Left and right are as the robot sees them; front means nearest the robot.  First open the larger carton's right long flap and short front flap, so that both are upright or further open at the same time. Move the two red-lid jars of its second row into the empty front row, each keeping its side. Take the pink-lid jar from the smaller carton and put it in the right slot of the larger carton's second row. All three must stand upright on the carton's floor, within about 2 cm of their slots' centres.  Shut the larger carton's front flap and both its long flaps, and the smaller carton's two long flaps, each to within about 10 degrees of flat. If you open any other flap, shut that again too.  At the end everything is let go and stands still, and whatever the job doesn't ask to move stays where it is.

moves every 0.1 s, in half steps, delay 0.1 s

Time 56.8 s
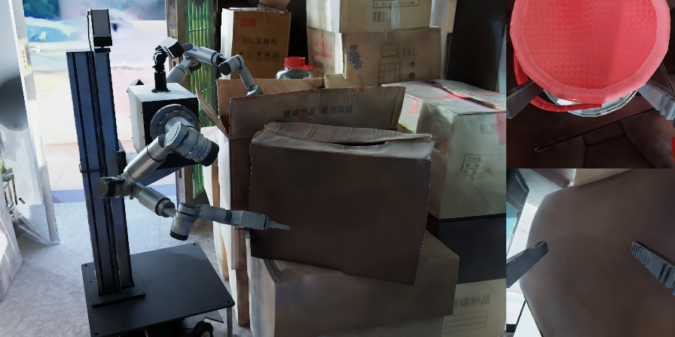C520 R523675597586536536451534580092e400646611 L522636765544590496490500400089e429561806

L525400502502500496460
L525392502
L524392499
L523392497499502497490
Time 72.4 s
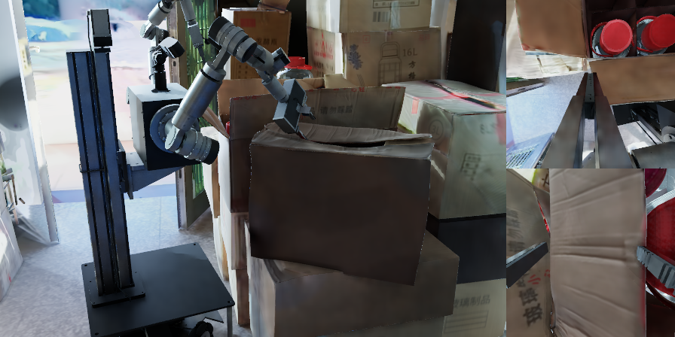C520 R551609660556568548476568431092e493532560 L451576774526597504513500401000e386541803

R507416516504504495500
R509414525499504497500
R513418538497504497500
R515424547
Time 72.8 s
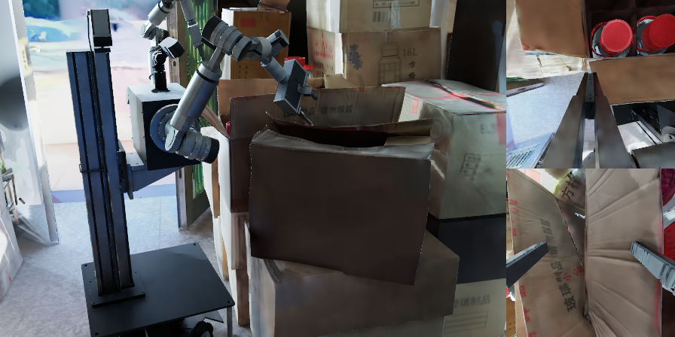C520 R554592665559566546476570432092e491531562 L451576774526597504513500401000e386541803

R516432554497504497500
R521438559498506495500
R519458560
R516472554497502497500
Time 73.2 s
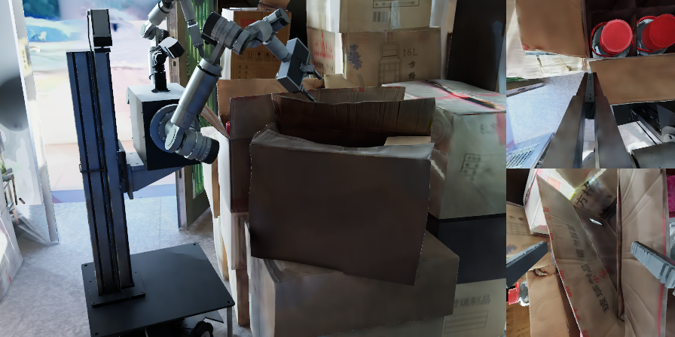C520 R558579677562565544476569432092e491529574 L451576774526597504513500401000e386541803

R509488530
R501498509
hold
hold
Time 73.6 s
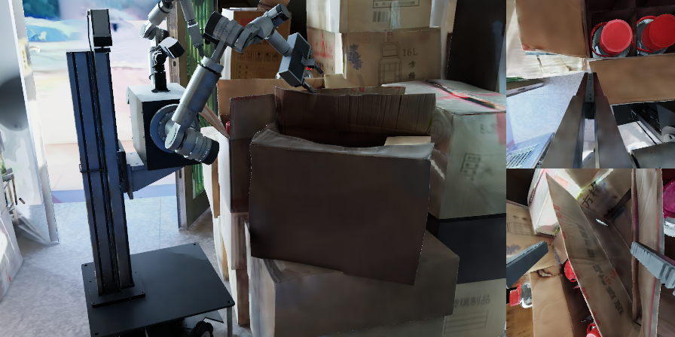C520 R559577682563564543476569432092e491529581 L451576774526597504513500401000e386541803

hold
R490488472487500505500
R481474442475500509500
R473484430465502511500
R466504425457500515500
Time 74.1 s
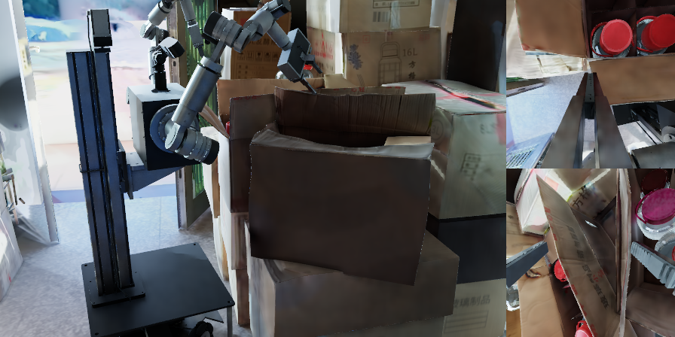C520 R556574671560574530472554421092e491528583 L451576774526597504513500401000e386541803

R457528420449500520500
R453548414441502521500
R452554413438500520500
R452554411437500522500
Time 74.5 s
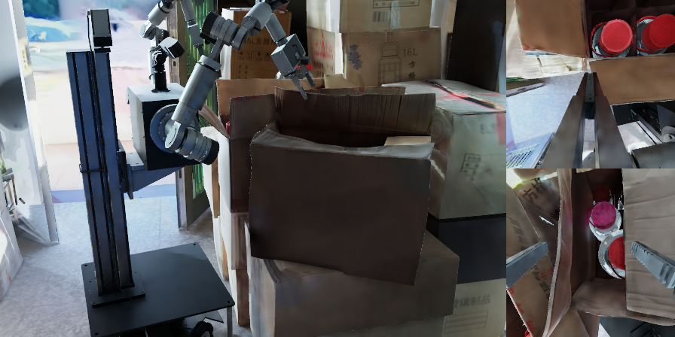C520 R546582652547588494467511406092e489529593 L451576774526597504513500401000e386541803

R460564429444502520500
R467574449449502518500
R477584473455500516500
R484592487458498513500
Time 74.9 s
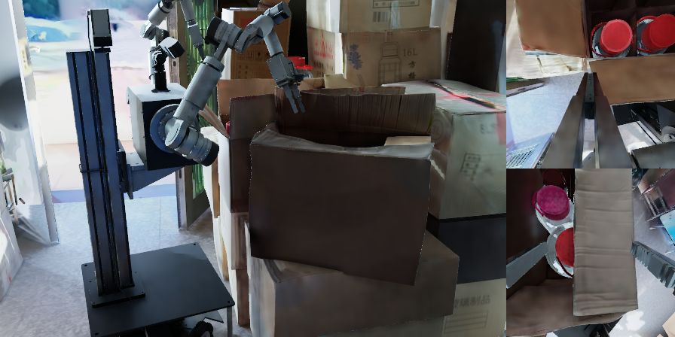C520 R538600641534583456468467411092e493535607 L451576774526597504513500401000e386541803

R493580486470498509500
R501566481482500506500
R509550478492502503500
R513540475
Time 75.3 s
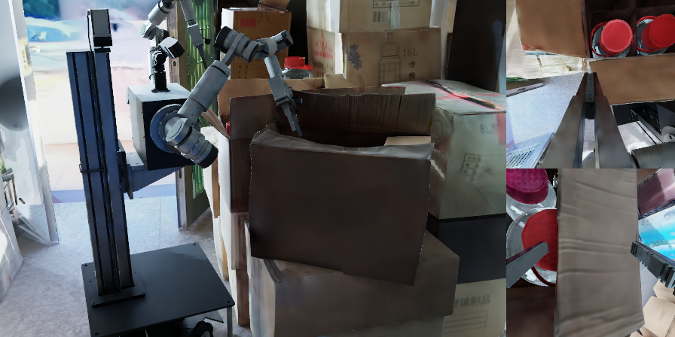C520 R538613637530579446471454416092e497540613 L451576774526597504513500401000e386541803

R513528475
R511516479
R503482482
R498452484
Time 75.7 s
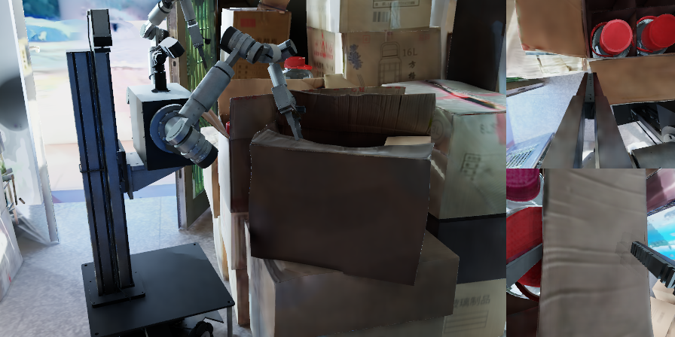C520 R540614632530579447470455416093e498538608 L451576774526597504513500401000e386541803

R492428477
R489410469
R483410452505500498500
R479420441511500494500
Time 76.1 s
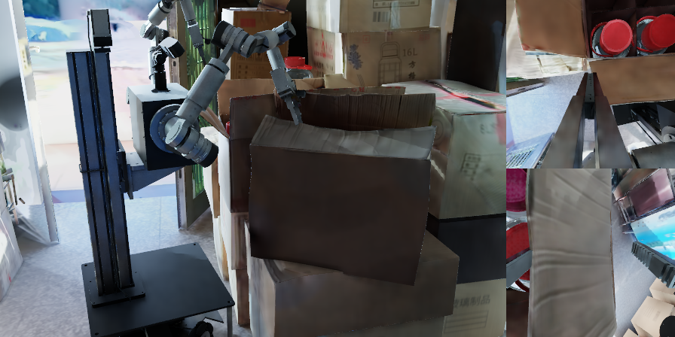C520 R538598626531579448470456415094e493533599 L451576774526597504513500401000e386541803

R475434429517500490500
R472448421524500490500
R469464413526500489500
R468478409527500487500
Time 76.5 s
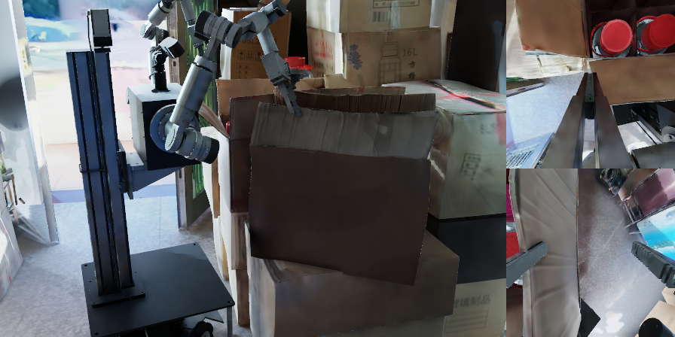C520 R532586609537584460468472410094e483527575 L451576774526597504513500401000e386541803

R471492414524500488500
R473504424522500489500
R476514432519500491500
R477522436518500492500
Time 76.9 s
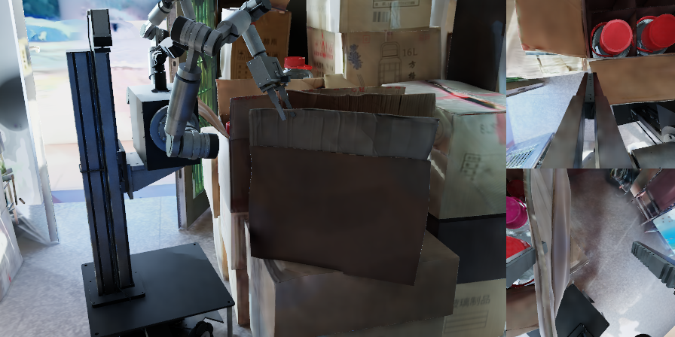C520 R525588590545586476466491406094e472529549 L451576774526597504513500401000e386541803

R476482484510498498500
R473440528
R497454559501490498500
R523474581503482499500
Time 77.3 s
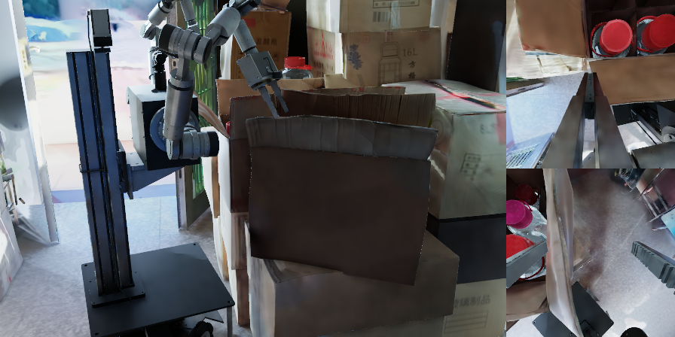C520 R523580594546586480469495405093e470530546 L451576774526597504513500401000e386541803

R537486589504480500500
R543492596504478500500
R545494596503478499500
R545494596503478499500
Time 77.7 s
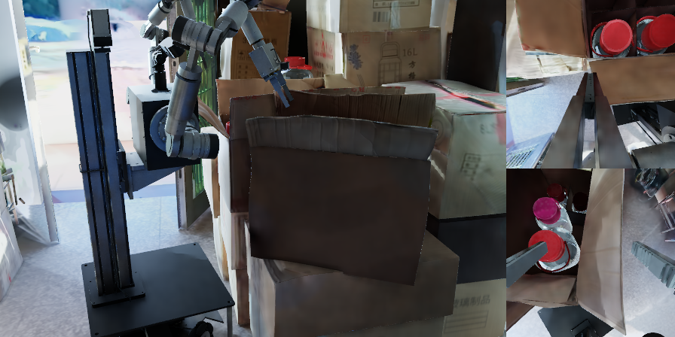C520 R531578614549587490486497401093e477527557 L451576774526597504513500401000e386541803

R544494598504476500500
R545494596504476500500
R525498554502488501500
R504502510
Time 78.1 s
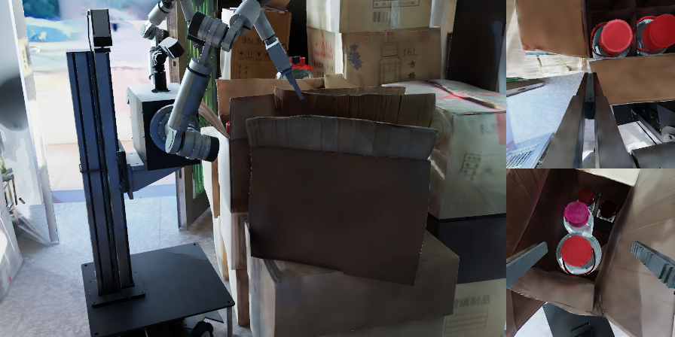C520 R539577633550587500501500400093e484527567 L451576774526597504513500401000e386541803

hold
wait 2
R533536509499498502500
R565572516498496504500
R573582517498496504500
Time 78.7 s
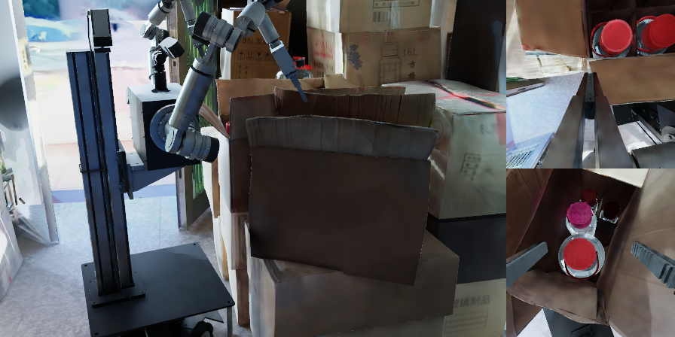C520 R548586635549587501502499400093e491529569 L451576774526597504513500401000e386541803

R574582520500494504500
R571584516500494504500
R569588518500496504500
R554584516
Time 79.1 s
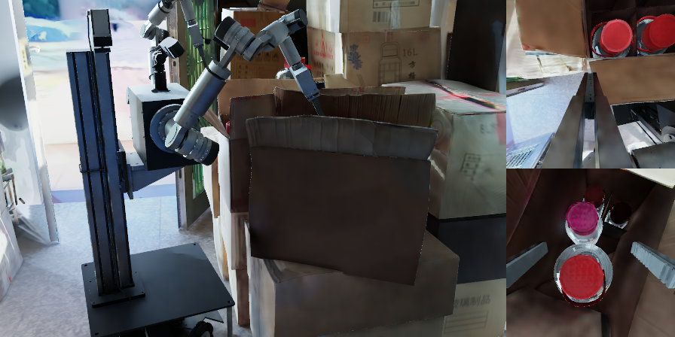C520 R563604639546589502506500400093e502535571 L451576774526597504513500401000e386541803

R541580515
R535580515
R531582513
R530582512
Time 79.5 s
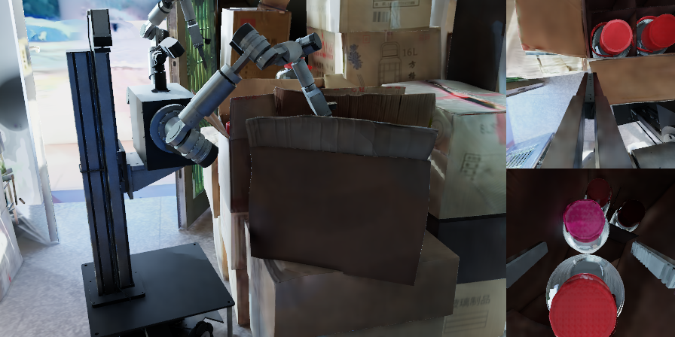C520 R570619641546589503506500400093e510540575 L451576774526597504513500401000e386541803

R529582514
R529584514
R529582514
R514548508
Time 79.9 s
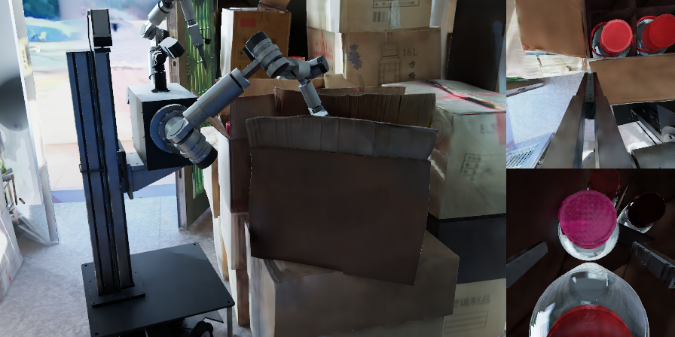C520 R576637644546589503506500400093e516545579 L451576774526597504513500401000e386541803

R501512503
hold
hold
R508528497498490499500
R516554492499480497500
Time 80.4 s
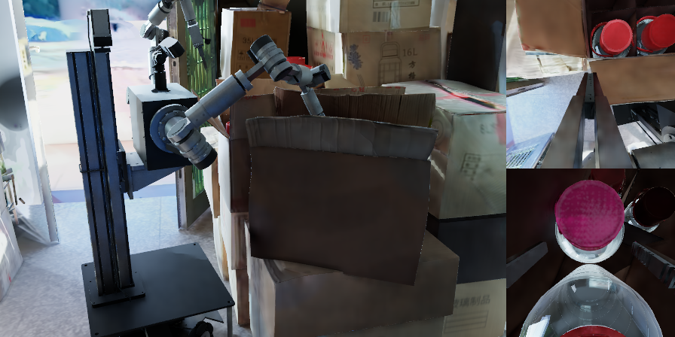C520 R578640645546589504509500400093e519549580 L451576774526597504513500401000e386541803

R516560492501484498500
R517556496501490498500
R515546500
R514536502
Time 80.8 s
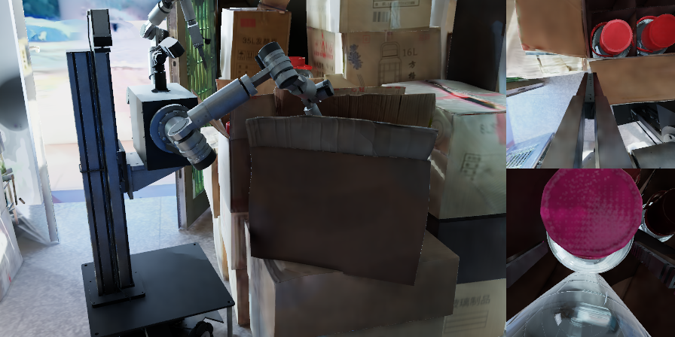C520 R581653644547588508518499402093e523553578 L451576774526597504513500401000e386541803

R513526501
R511522500
R516514502501500498500
R521508502502500496500
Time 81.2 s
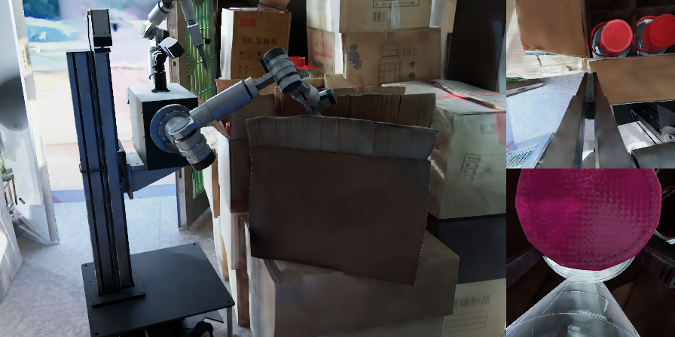C520 R584658644547588508518499402093e525556579 L451576774526597504513500401000e386541803

R513504501
hold
hold
hold
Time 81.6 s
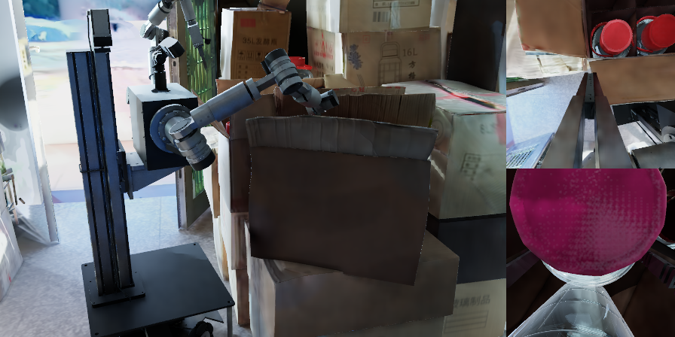C520 R585658644548587509519500402093e525557579 L451576774526597504513500401000e386541803

R500498500500500500460
R502498501500500500460
R502500501500500500460
R500500500500500500460
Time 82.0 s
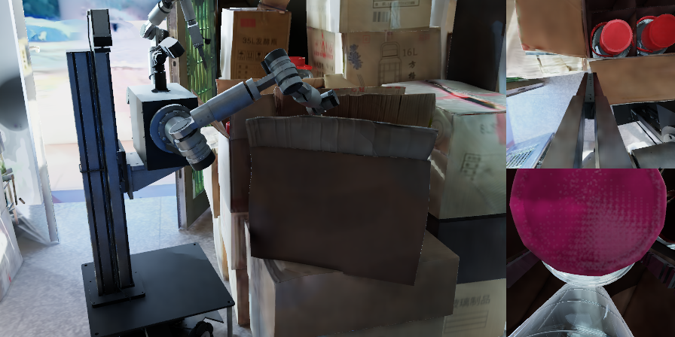C520 R586658644548587509518500402093e525557579 L451576774526597504513500401000e386541803

R500500500500500500460
hold
R498484499
R496470498
R494454500
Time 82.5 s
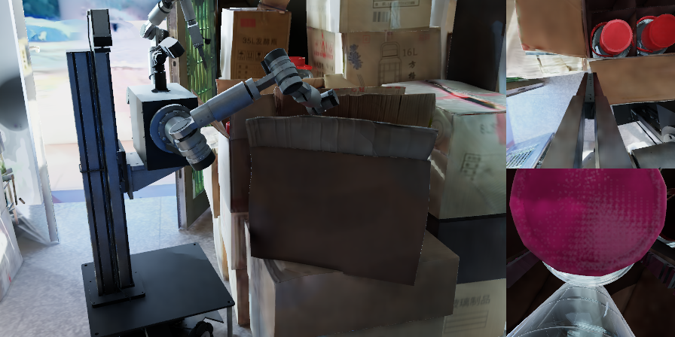C520 R584656643547588507518498402093e524555579 L451576774526597504513500401000e386541803

R493440501
R481426499
R470418494
R470412494
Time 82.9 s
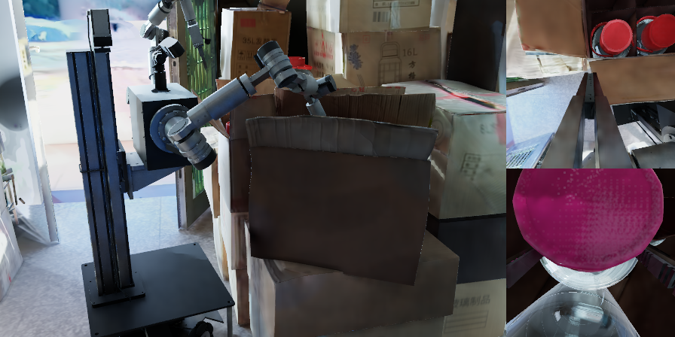C520 R580642642547588507518499402092e519549576 L451576774526597504513500401000e386541803

R474410496
R487412501
R495412502
R497412501502500496490
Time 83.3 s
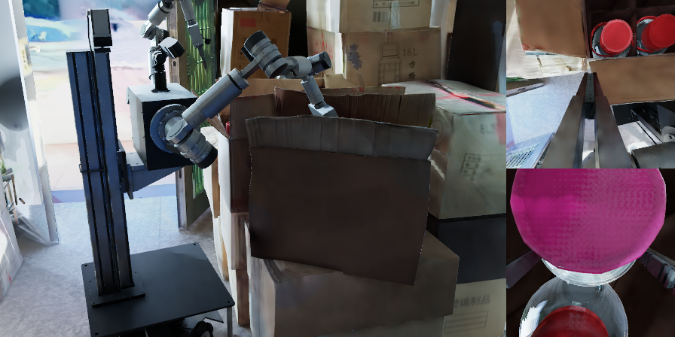C520 R577623641547588507518498402091e513543572 L451576774526597504513500401000e386541803

R499412502
R497412497502500494490
R497412492500500494490
R495412485501500492490
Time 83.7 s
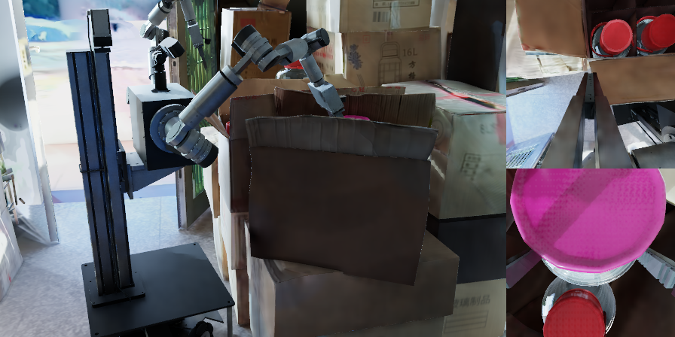C520 R577604640550586507517498402091e507539571 L451576774526597504513500401000e386541803

R492414482502500490490
R488412478502498490490
R484412472502498490490
R481412477503500493490
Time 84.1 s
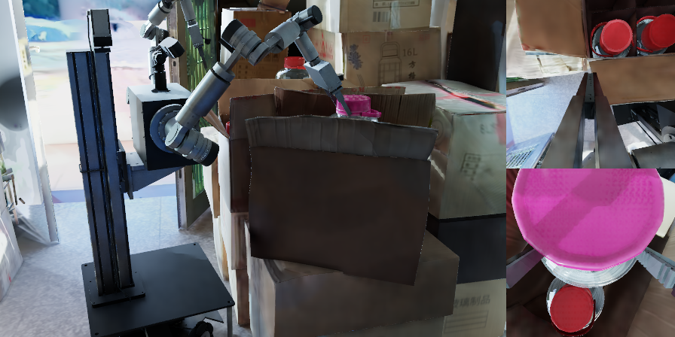C520 R573584635556582509518498402090e500534568 L451576774526597504513500401000e386541803

R482412482503500493490
R484414487501500492490
R486414492
R490428498
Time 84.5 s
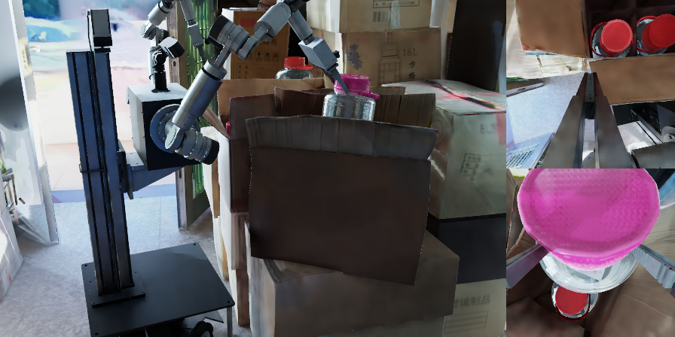C520 R570568632559580509517498402089e495531568 L451576774526597504513500401000e386541803

R496440500502500496490
R497456503
R499468502
R501484503
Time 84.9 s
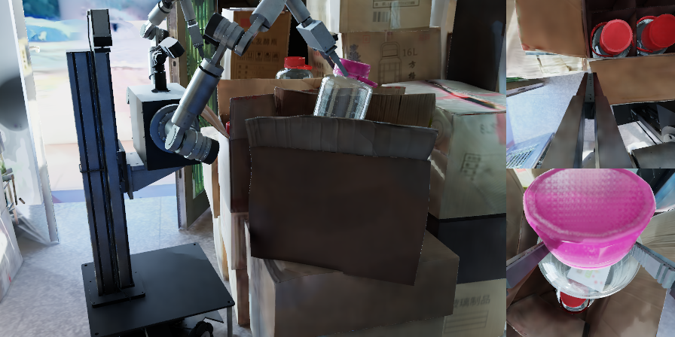C520 R569558632560580509517499401088e492529572 L451576774526597504513500401000e386541803

R501494503
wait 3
R499496502
R495494502501496498490
R486484507501494498490
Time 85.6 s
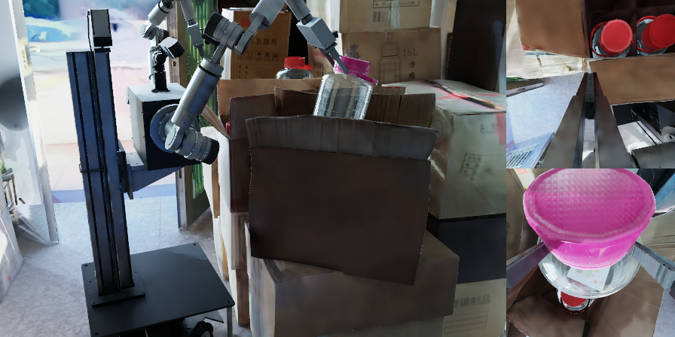C520 R569557632560579510519498402088e492529572 L451576774526597504513500401000e386541803

R480476511501492498490
R472468515502488496490
R467460517502488494490
R459448522502484494490
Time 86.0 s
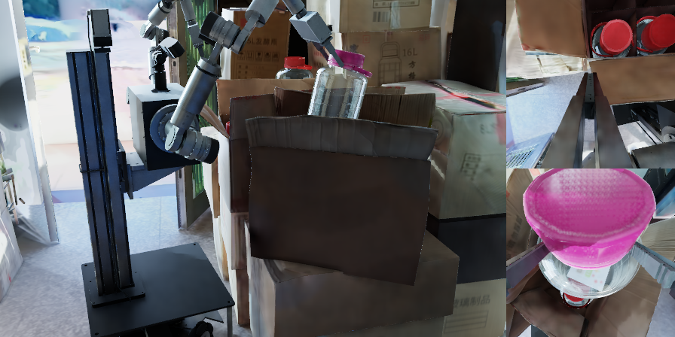C520 R562549636561577517528499404088e488527573 L451576774526597504513500401000e386541803

R451440523502482494490
R443432528503480493490
R437428532503476493490
R428434537503474493490
